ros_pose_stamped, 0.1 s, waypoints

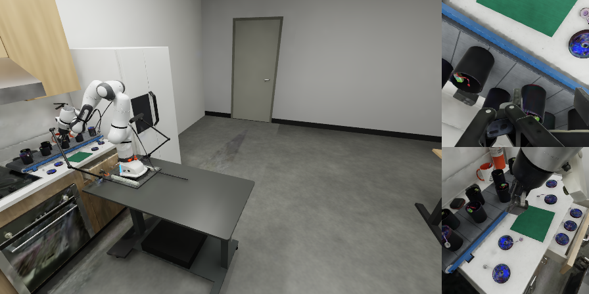R 499 149 355, 53 8 -84, -48 85 -22, 59. Camera -1264 1089 1081, 33 -83 -45, -93 -37 0
pose: {position: {x: 0.4985, y: 0.1485, z: 0.3553}, orientation: {x: -0.272, y: 0.921, z: -0.038, w: 0.277}}
gripper: {position: 0.0594}

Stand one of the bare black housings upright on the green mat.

pose: {position: {x: 0.5427, y: 0.1805, z: 0.3602}, orientation: {x: -0.271, y: 0.925, z: -0.017, w: 0.264}}
gripper: {position: 0.0730}
